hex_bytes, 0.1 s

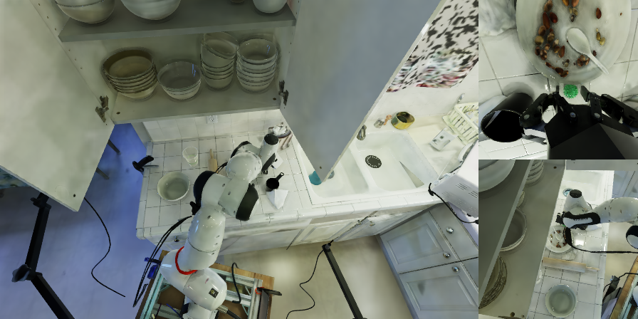R 145 1146 704, -2 99 14, -1 -14 99, 52. Camera 1165, 0 83 56, 100 0 0

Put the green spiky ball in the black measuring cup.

7FE8047F98008008006C2
